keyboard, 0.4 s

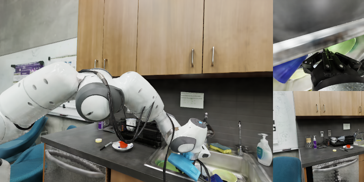R 254 431 700, -4 91 40, -74 -30 60, 6. Camera 505, 0 -1 100, 100 -3 0

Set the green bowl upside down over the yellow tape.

> d8 r29 s5 x6
